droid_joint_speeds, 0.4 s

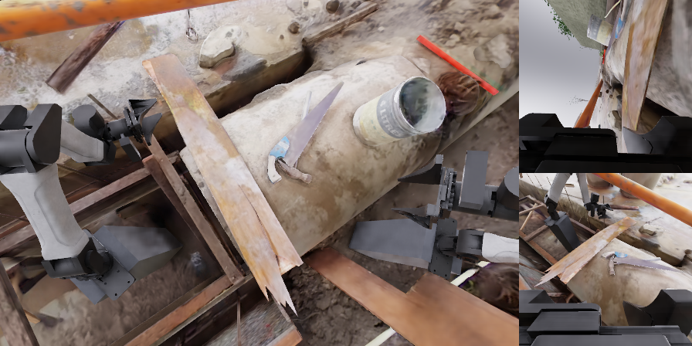R joints 0 73 72 -42 0 -1, 137 -213 409, 30 68 -67, 92 -39 1, 73. L joints 50 141 53 73 71 93, 469 414 175, 39 -92 -8, -22 -1 -98, 63. Camera 73 182 884, 24 -14 -96, -4 -99 13

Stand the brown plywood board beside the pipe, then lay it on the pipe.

[0.00, 0.00, 0.00, 0.00, 0.00, 0.00, 0.02, 0.00, 0.03, 0.01, 0.02, 0.01, -0.02, 0.16]
